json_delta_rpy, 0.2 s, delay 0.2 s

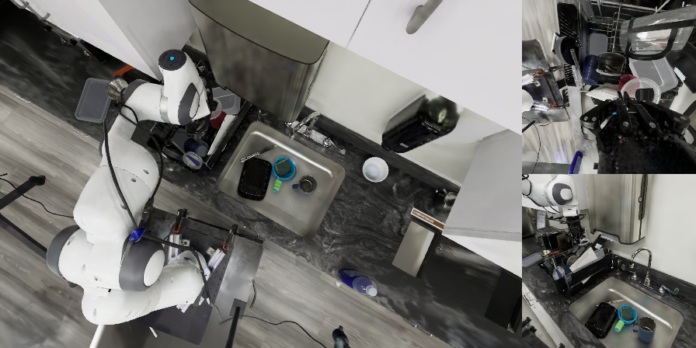R 593 87 439, -2 -3 -100, 99 -12 -1, 10. Camera 304 -224 1346, 16 5 -99, 31 -95 0

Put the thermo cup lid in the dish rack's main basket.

{"arm": {"position": {"x": 0.5, "y": -2.3, "z": -17.9}, "rotation": {"roll": 0.1, "pitch": 0.4, "yaw": 0.1}, "grip": 0.00}}
